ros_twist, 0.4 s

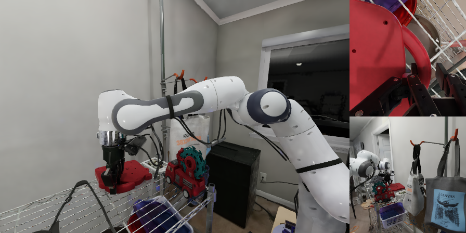R 533 464 45, -4 5 -100, -70 71 6, 30. Camera 59 636 385, 70 -70 -17, -71 -71 0

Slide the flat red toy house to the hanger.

twist: {linear: {x: 0.000, y: 0.000, z: -0.002}, angular: {x: 0.00, y: 0.00, z: 0.00}}
gripper: {position: 0.027}
